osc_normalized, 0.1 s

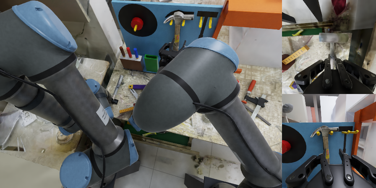R 624 14 695, 99 -16 -3, -16 -99 -2, 49. L 347 362 431, 12 6 -99, 7 99 7, 15. Camera 97 -13 1296, 35 22 -91, 23 -96 -14

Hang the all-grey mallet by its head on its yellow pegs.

[0.000, 0.000, 0.000, 0.000, 0.000, 0.000, -0.10, 0.000, 0.000, 0.000, 0.000, 0.000, 0.000, 1.00]
